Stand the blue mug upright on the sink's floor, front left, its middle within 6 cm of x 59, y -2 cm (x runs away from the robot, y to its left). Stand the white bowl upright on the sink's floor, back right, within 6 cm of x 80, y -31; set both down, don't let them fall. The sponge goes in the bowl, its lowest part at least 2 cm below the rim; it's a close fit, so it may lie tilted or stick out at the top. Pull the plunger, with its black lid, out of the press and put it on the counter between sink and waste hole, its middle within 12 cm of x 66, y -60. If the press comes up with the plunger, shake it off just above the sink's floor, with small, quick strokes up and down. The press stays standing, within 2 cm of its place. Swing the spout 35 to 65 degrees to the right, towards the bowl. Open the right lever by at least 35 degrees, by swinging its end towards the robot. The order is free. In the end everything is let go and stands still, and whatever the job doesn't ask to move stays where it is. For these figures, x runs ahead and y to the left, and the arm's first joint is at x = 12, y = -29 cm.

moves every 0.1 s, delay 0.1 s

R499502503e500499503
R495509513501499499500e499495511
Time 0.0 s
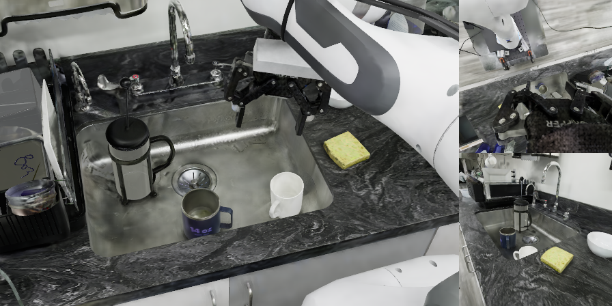C548 R513660401483597481401483500088e565606303

R490520527e497489523
R482534543503497498500e494483538
R476549555503495496500e490478554
R470564563504492495500e485477568
R464578567504490494500e478478580
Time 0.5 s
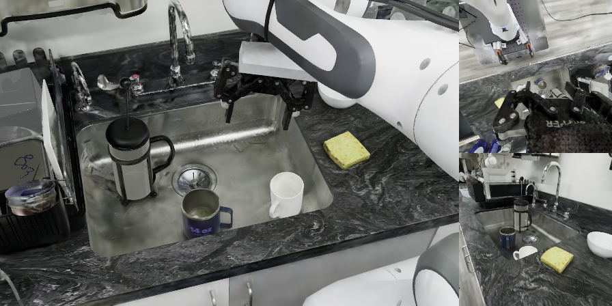C548 R508669412485598485401484499088e562602312

R459590567505488494500e471482588
R455600562505487494500e464489592
R454607555506485494500e457498592
R454612545506484494500e452506589
R455612535506483495500e448515583
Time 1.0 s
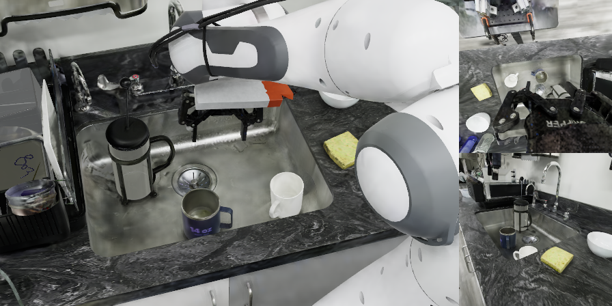C548 R492704434493599491402492484088e552598341

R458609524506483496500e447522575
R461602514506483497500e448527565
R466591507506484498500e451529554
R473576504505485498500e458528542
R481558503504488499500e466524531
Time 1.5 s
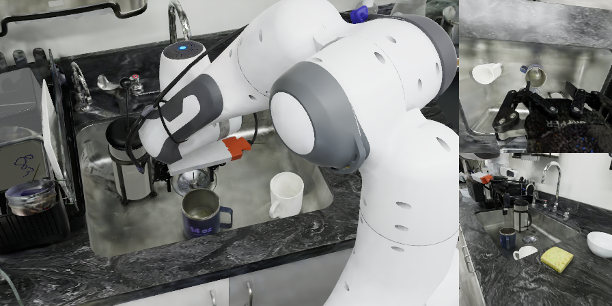C548 R477748438499600497407498464088e533605367

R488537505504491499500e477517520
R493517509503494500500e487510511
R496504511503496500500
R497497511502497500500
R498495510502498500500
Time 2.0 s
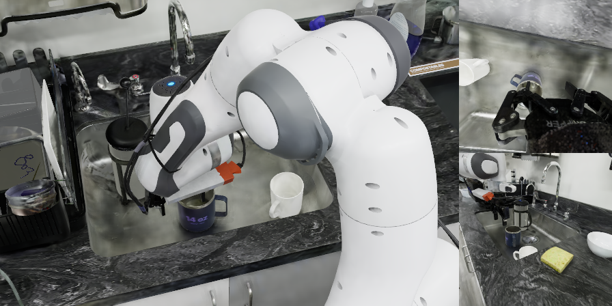C548 R474758437500600498409499459088e526610374

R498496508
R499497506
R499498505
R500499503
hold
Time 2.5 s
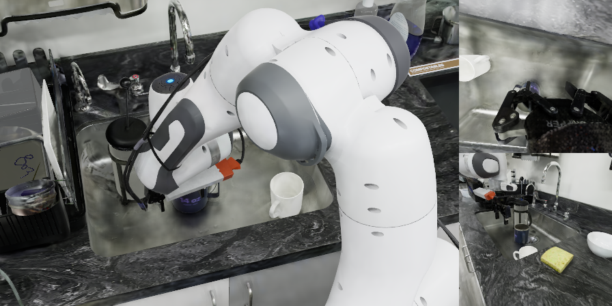C548 R473757440500600500410500457088e526610374

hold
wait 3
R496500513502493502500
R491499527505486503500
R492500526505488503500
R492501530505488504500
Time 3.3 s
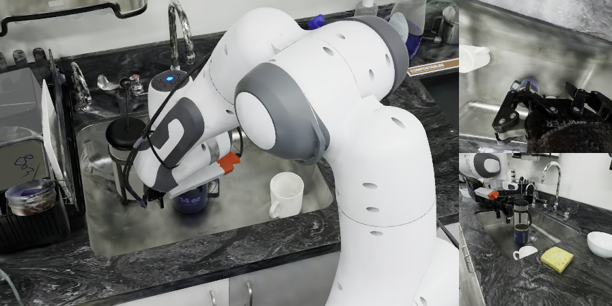C548 R472756443499600502413500450088e526611375

R492502530505488504500
R492502530505487504500
R493502521503491504500
R492502518502492504500
R491501515502493504500
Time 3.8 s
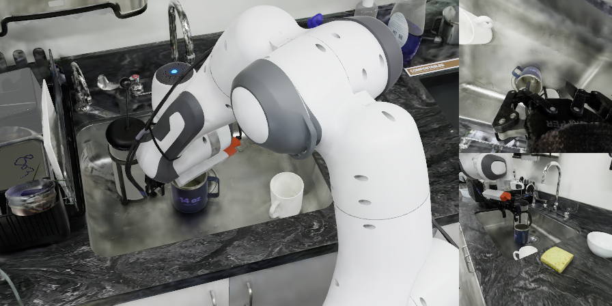C548 R471756453495600508422501438088e525613378

R491500514502493504500
R491500513502494503500
R492500512502495503500
R492500511502495503500
R493500511502495504500
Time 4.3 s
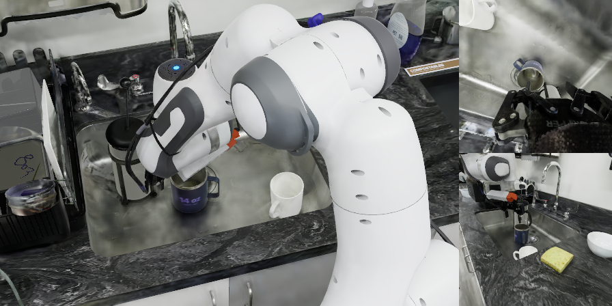C548 R469756457493599510427501432088e525615381

R494500510502496503500
R495500508501497503500
R496500505
R495500503
R496500501
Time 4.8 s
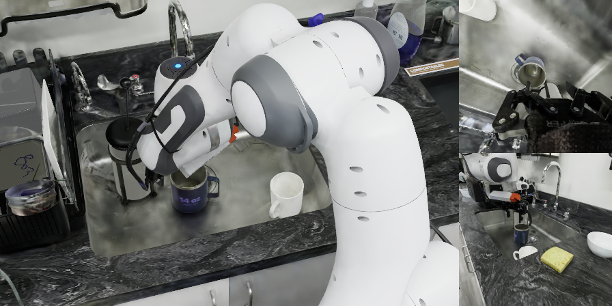C548 R468756460491599511430501428088e525616382

R496500501
R496500501
R498500501
hold
hold
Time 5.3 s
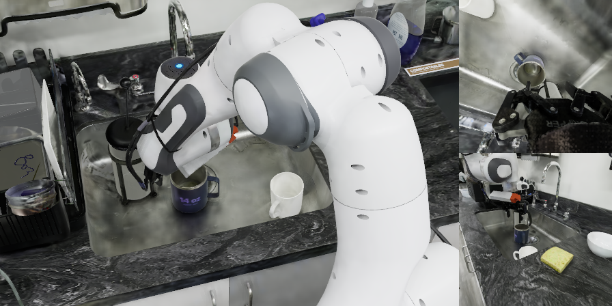C548 R467757460489599511430500428088e526616383

hold
hold
hold
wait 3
R503509498500501500461
R505519497500501500461
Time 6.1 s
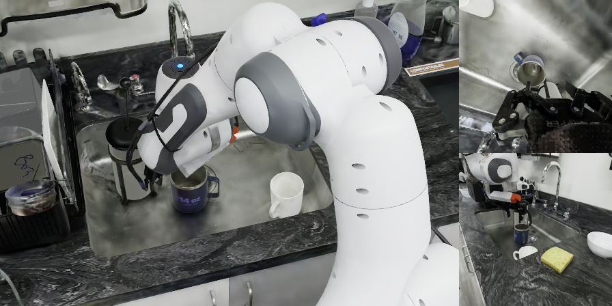C548 R467757460489599511430500428087e526616384

R504528498500501500465
R503534499500500500474
R502534501500500500484
R501531503500500499493
R500522506
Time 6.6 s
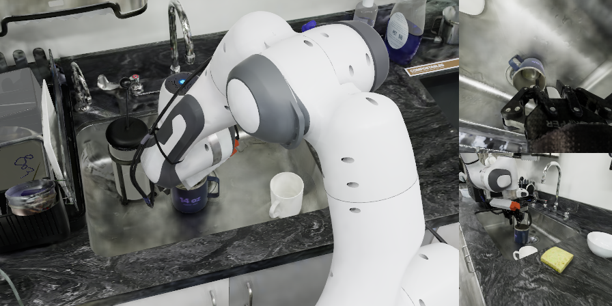C548 R467766459488599510430499428050e524621388

R500515507
R500507507
R501503506
R502500505
R502499505
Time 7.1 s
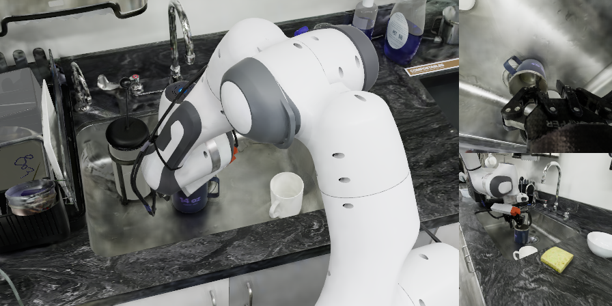C548 R467771459488599510430499429050e522624391

R502500504501500499460
R503500504501500499460
R503500503501500499460
R501500502501500499463
R500500500501500499472
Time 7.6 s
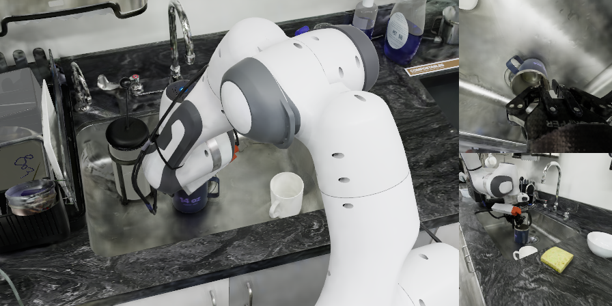C548 R468771461489599511430500428019e522624391

R498500499500500500481
R498500499500501500491
R499500500500501500491
R499500500500501500491
hold
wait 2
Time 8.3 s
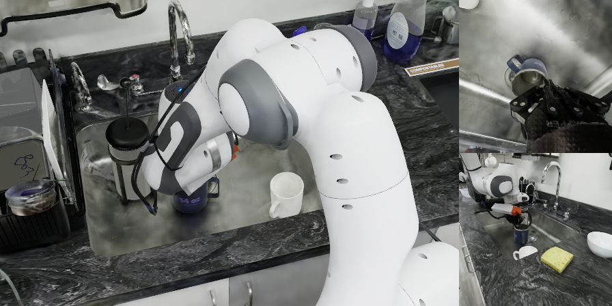C548 R468771461489599511431500428008e521624390

hold
R500480500
R500460500
R500460500
R502465497
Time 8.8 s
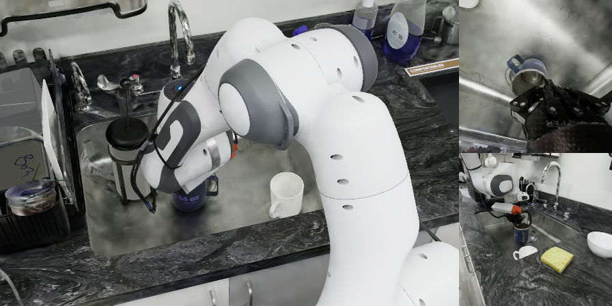C548 R467769462489599512430501429008e522624390

R504475494
R505484491
R506489490
R506490490
R505490491
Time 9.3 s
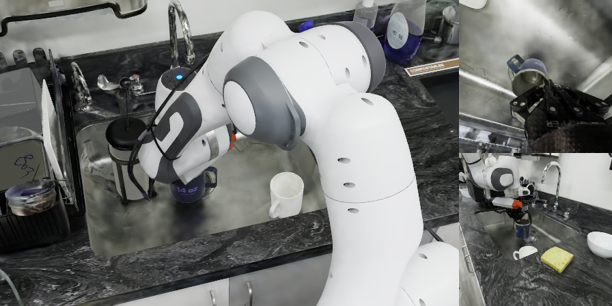C548 R466764463489599512430501429008e523621387

R504491493
R502493495
R501497497
hold
R500502501
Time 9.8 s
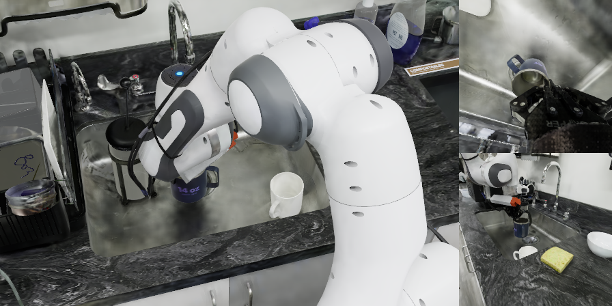C548 R467761460490599511430501428008e524618385

R500502502
R499502503
R499502503
R498502502
R498502502
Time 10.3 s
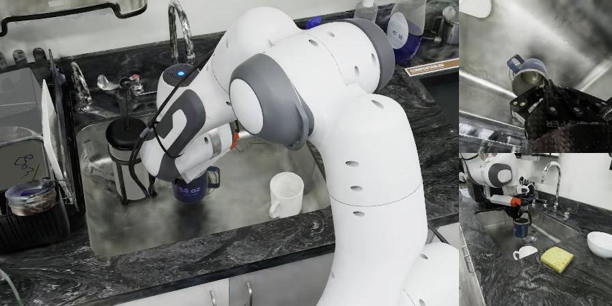C548 R468761460490599511430501429008e525618385

R498502502
R498502502
R498502502
R498502502
R493502490
R488502478
R483501467
R481500458
R482498455
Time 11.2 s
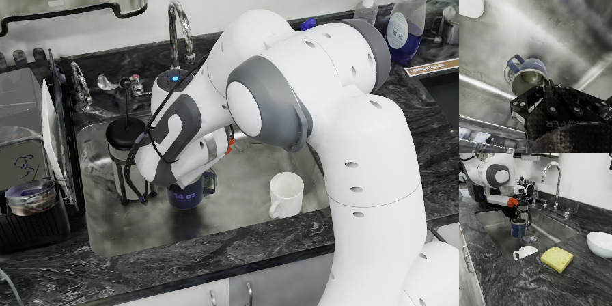C548 R464762455489599509430499428008e523618384

R485494455
R488492456
R491490458
R492490458
R492490459503500500491
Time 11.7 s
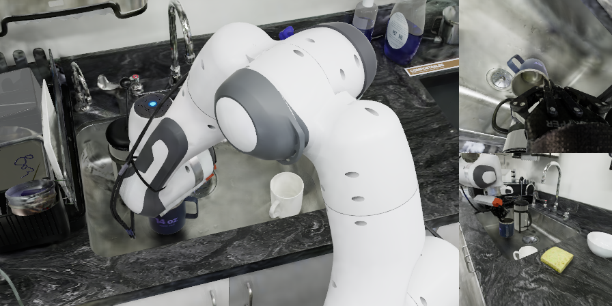C548 R455764439489599508430498428008e519616379

R496500467503500500491
R499510475503500500491
R504517487503501499492
R506522496503501499491
R505520501503501500491
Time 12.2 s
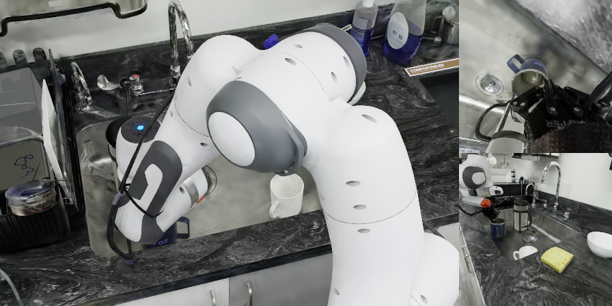C548 R452766427489599508430498428008e516616375

R504517503503500500491
R503510504
R501504504
R501503503
R501503503
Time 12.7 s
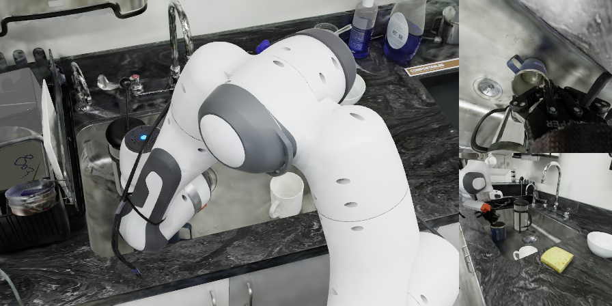C548 R453770427489599509430498429008e514618376

R501503503
R501502502
R501502501501500500531
R501502500501500500531
R502502500500500500531
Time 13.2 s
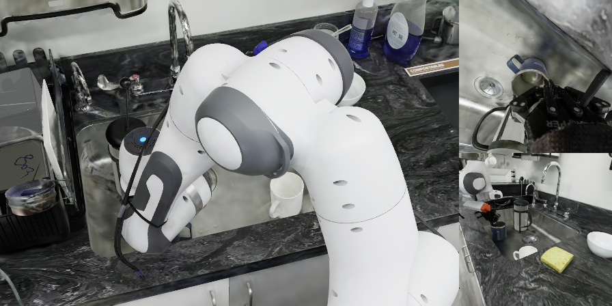C548 R452771428489599511430500428013e513618376

R502502498500500500522
R502501498500500500513
R501500498
R501500498
R501499498
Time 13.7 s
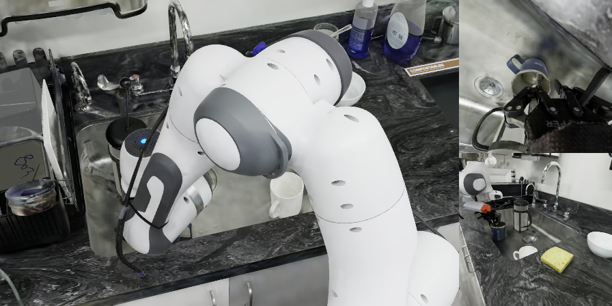C548 R453771428489599511430500428040e513619376

hold
hold
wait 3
R501480500
R501462500
R501446499
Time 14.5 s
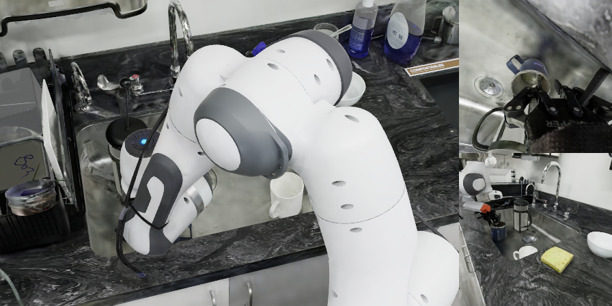C548 R452770428488599512430500428040e514618375

R504435497
R506431495
R507431492497500498500
R507451491497500498500
R507471491497500499500
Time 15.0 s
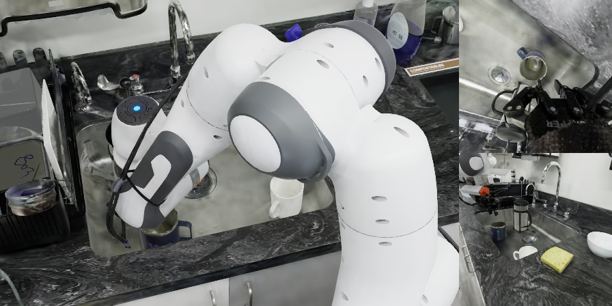C548 R451749430488598514430501429040e523608367

R507488491497499499500
R506498492496499499500
R504501493496499499500
R503499495497499499500
R502498497
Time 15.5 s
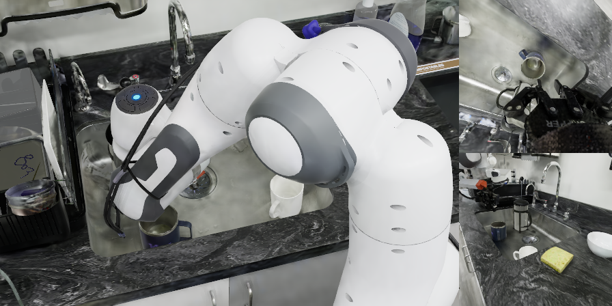C548 R453745428489599513429501429040e527605363

R501497499
R500497500
R499497500
R499498500
hold
